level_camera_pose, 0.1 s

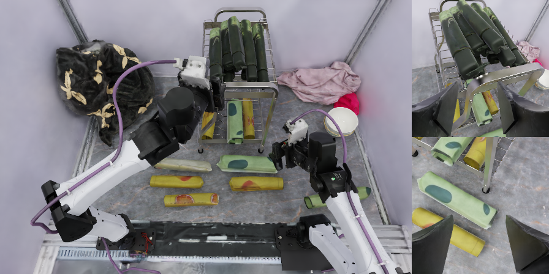R 235 779 412, -40 50 76, 88 -1 47, 70. L 7 524 479, 37 2 93, 92 -15 -36, 52. Camera 962, -2 86 51, 100 2 0
R559695353460550576588499547070 L502631370537502593592485464052

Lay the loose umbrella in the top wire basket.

R567690358473549583595499532070 L493627366542500591590488458051
